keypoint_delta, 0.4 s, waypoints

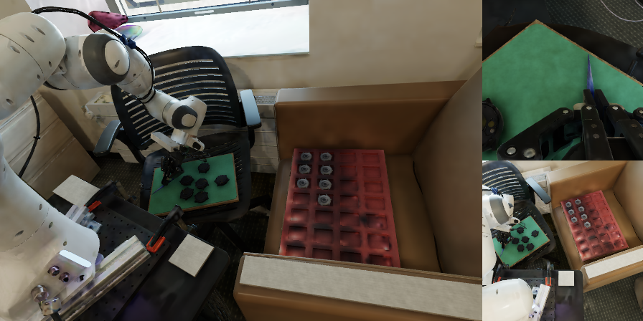R -451 784 711, -53 65 -54, -71 0 71, 7. Camera 545, -13 71 70, 98 19 0

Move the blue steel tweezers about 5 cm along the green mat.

R503426470517546554532546548
